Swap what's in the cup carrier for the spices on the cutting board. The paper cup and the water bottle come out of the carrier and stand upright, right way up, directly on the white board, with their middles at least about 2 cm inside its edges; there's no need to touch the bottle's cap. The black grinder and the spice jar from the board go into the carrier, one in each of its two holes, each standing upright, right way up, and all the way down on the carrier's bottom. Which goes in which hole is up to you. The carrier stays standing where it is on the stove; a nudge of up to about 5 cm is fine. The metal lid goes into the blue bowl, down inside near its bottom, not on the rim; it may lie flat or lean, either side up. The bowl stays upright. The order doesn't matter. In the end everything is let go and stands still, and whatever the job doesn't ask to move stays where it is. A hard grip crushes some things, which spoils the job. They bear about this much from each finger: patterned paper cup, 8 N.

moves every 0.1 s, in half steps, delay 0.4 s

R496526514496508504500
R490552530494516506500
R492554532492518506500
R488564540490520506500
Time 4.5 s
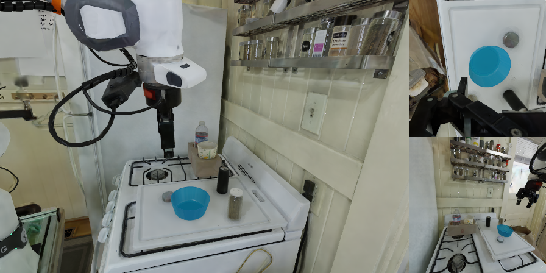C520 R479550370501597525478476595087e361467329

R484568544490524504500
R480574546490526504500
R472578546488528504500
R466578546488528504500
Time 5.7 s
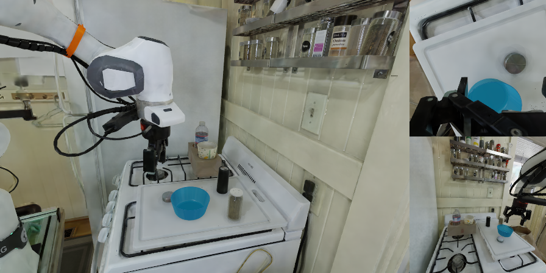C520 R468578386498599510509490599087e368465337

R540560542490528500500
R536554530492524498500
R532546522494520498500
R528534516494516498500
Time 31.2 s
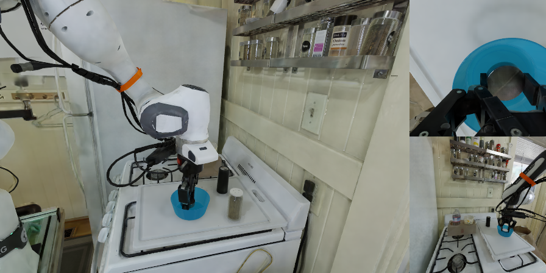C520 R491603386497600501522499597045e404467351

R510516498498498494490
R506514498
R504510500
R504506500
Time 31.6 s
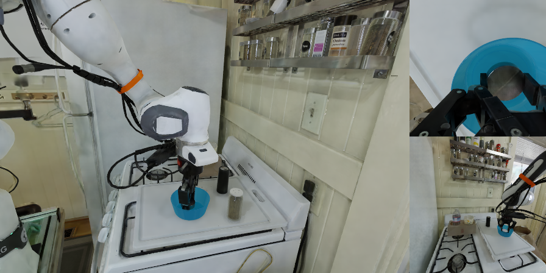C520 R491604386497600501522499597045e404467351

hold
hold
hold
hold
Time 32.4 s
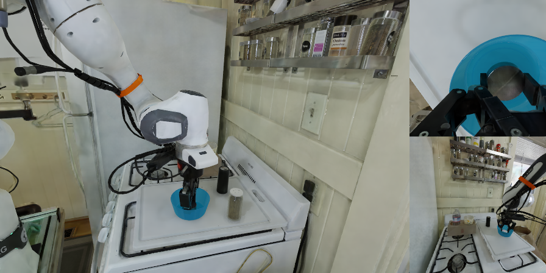C520 R492606385499600500521500598045e406468352

hold
hold
hold
hold
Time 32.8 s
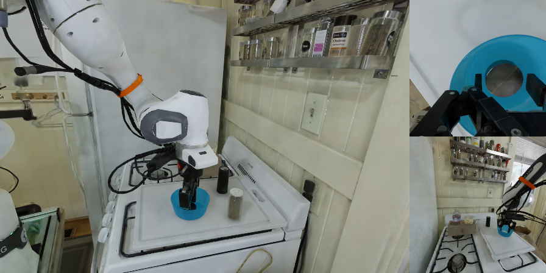C520 R492606385499600500522500598056e406468351

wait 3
R500462502
R500428502
R498394506502490492500
R492370512504482484500
R482378532506468478500
R470396548508460476500
R460436566506454476500
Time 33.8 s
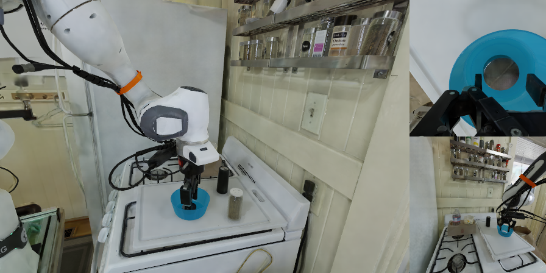C520 R494602386501600501522499598056e403467351

R461468580508450476500
R465494590508450476500
R471508592508450476500
R478512564508464484500
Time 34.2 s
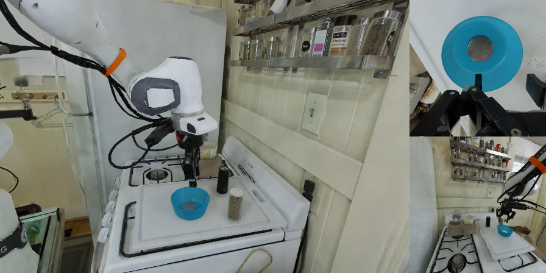C520 R495584392513599505509494599056e390464347

R484510566508466482500
R491508572508464480500
R492508562506470484500
R493510572506468484500
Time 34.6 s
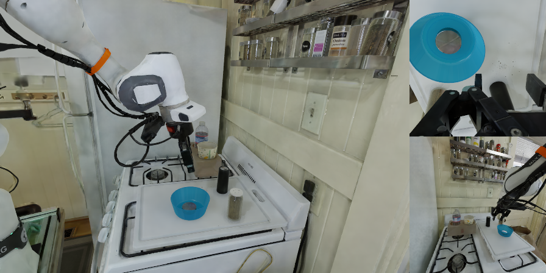C520 R491580405524596512484491598056e385464346

R499508580508466480500
R501508568506470484500
R503508574506470482500
R509504580506468478500
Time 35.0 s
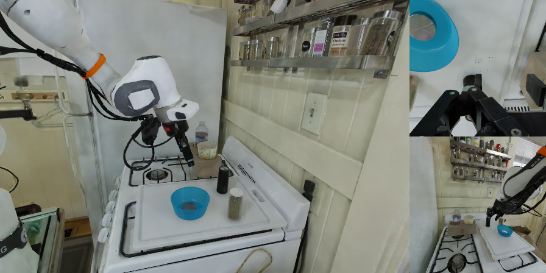C520 R490580415531593520469491594056e385464347

R511502570506472480500
R513502572504472482526
R515502568504474482526
R519500568504476482523
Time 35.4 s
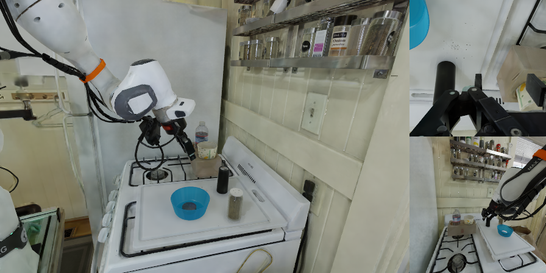C520 R490579426537588528454492589056e388464349

R516502560504480484514
R514506544502486490506
R514508536502488490500
R514506532500488490500
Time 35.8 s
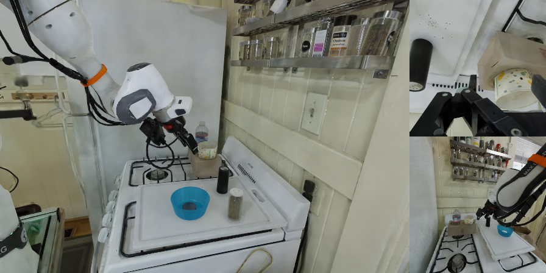C520 R490577436542583535442495582071e391465352

R514506532500488490500
R512508530500488492500
R512508530500490492500
R512508530500490492500
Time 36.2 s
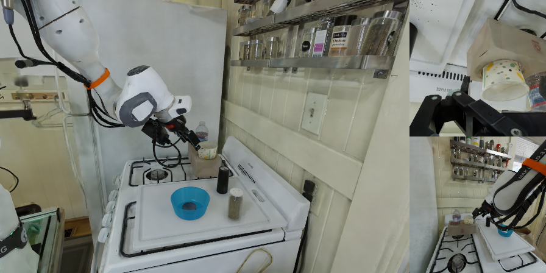C520 R491577442545580540437496578081e394465355

R512508530500488492500
R512508522498490492500
R512508514498492494500
R512508508498494496500
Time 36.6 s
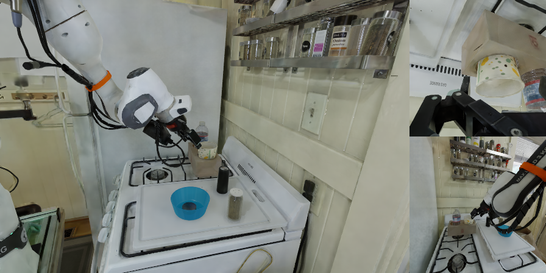C520 R492577445546578542435497576081e396466356

R512508506
R512508504
R512508504
R510506502
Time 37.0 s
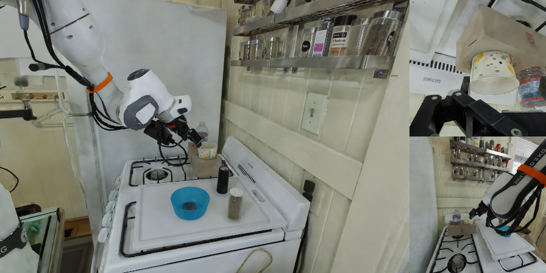C520 R492577448546577544432498574081e397466358

R506504500
hold
hold
R496496500
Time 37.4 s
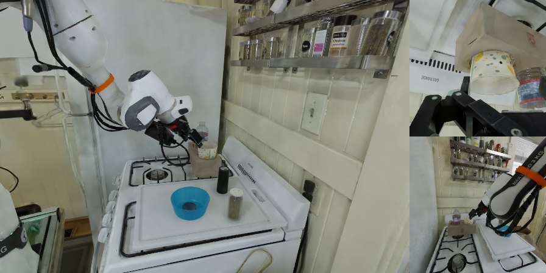C520 R493577448546577544431500573081e399467358

R496496500
hold
hold
hold
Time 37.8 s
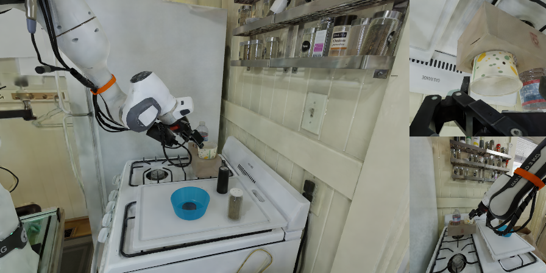C520 R494578448546577544431500572081e400467359

hold
hold
hold
hold
